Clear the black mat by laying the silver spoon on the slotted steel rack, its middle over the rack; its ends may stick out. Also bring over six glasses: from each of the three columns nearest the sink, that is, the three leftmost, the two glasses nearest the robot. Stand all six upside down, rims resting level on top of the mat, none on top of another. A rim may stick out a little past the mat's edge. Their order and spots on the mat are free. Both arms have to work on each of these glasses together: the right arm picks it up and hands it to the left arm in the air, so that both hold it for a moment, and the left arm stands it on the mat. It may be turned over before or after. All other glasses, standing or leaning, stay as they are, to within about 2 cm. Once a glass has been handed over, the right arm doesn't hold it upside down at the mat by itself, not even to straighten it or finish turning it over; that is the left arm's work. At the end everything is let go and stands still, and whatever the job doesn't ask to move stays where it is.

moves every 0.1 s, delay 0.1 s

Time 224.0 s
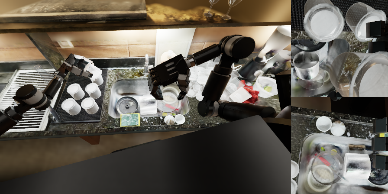C557 R534628334542590496578461451085e572628316 L416641385572569494462547580057e342609269 E486557

R506505496500501500520 L489502506500498506500
R506505497 L489502506500498506500
R506505497e512506495 L488502506500498506500
R507505496500501500500e513507494 L488502506500498507500
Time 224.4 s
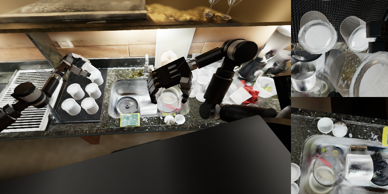C557 R536631333542590495577461450114e574630313 L411642387565576496455543578057e341607270 E486557

R507505496 L488502506500498507500
R506505496500501500500 L489502506500498506500
R506505496 L489502506500498506500
R506506496500501501500 L489502506499498506500
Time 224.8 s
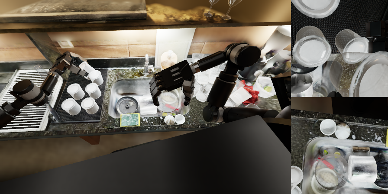C557 R539633331543590495577461449114e578632311 L406644390556583498448537577057e341605272 E486557

R505506497 L488502506499498507500
R505506497500501500500 L488502507500498507500
R505506497 L489502506500498506500
R505506496501501500500e512505491 L489502506499498506500
